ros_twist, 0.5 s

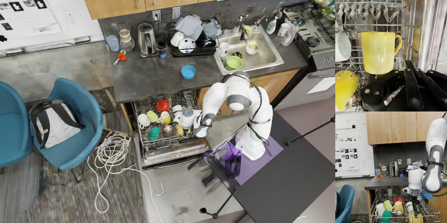R 323 298 -128, -1 0 -100, -92 40 1, 0. Camera -90 767 1436, 36 -27 -89, -60 -80 0

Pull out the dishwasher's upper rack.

twist: {linear: {x: -0.084, y: 0.036, z: 0.000}, angular: {x: 0.00, y: 0.00, z: 0.00}}
gripper: {position: 0.000}
